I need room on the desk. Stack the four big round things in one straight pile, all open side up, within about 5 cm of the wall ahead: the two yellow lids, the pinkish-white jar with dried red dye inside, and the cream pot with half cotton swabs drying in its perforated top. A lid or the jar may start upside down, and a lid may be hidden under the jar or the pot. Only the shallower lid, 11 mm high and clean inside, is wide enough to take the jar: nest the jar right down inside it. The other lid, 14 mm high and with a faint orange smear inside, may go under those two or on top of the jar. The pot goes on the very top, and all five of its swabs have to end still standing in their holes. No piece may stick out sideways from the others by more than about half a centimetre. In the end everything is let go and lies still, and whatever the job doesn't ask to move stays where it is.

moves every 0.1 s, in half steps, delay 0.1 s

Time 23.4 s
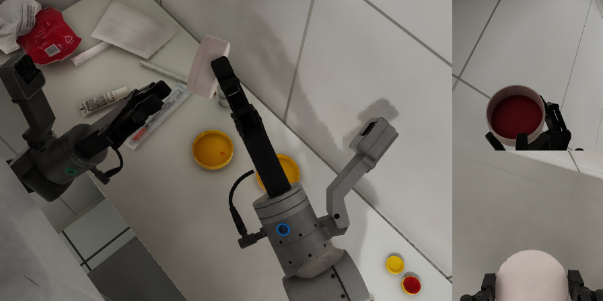C565 R497601322458460581504589546063e503634192 L480606316572431507474464410019e361628280

R500498500500500500504
hold
R500500500500500500490
hold
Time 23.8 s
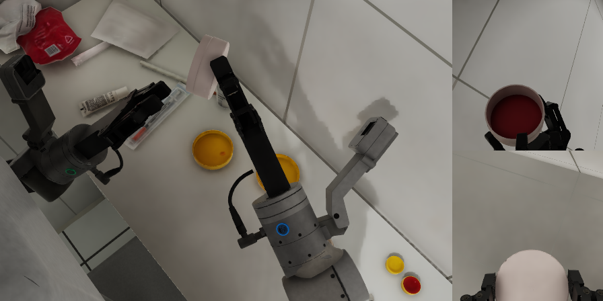C565 R497601322458459581504588546063e503634192 L480606315572431507474464410019e361628280

R500500500500500500504 L510476501
L517454502
R500500500500500500490 L523448505
L527460503e508516524
